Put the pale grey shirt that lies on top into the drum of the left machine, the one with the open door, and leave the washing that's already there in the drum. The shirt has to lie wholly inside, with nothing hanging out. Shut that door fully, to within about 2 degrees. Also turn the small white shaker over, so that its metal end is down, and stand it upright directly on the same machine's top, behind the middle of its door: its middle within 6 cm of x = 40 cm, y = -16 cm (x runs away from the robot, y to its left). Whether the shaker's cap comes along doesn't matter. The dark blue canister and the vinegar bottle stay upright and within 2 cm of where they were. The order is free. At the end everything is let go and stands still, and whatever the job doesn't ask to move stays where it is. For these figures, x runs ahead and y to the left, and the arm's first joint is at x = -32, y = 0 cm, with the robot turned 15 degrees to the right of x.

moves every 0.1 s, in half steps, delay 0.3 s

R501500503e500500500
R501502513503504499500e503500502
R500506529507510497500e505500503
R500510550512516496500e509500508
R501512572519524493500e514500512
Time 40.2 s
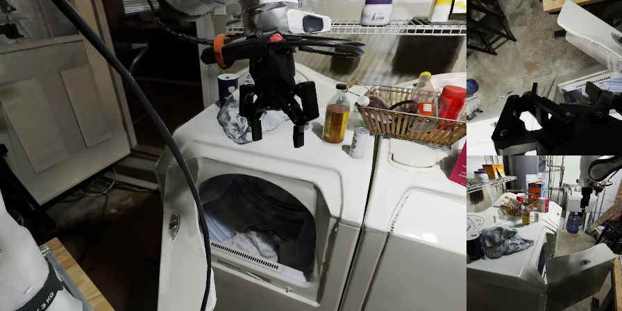C532 R518565358507597475432523570090e412470317

R498516590523532494500e516500515
R497516606528538494500e521502519
R496516619529544495500e523502523
R495516631534550496500e527502528
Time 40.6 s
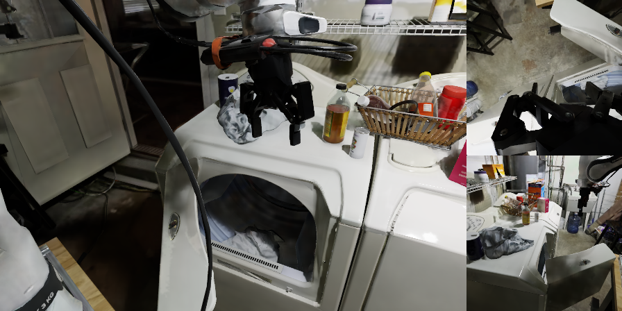C532 R518566364507598480437520575090e413470318

R496514641534556499500e530504531
R496512648538562501500e532504535
R494510654538568504500e532506538
R491508659539572506500e532506542
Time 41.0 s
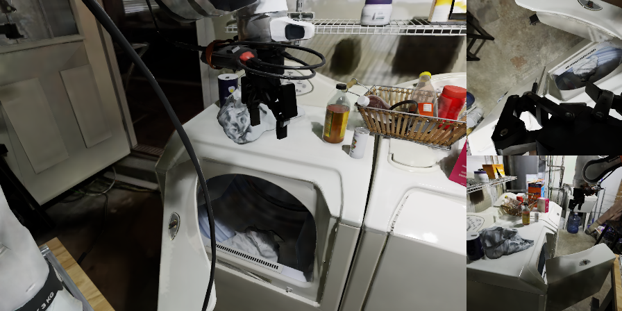C532 R516569381508600494455509589090e415470320

R490506661540576512500e532508545
R487504662541578515500e531510547
R487502659540580519500e530510549
R484502655540582524500e530512549
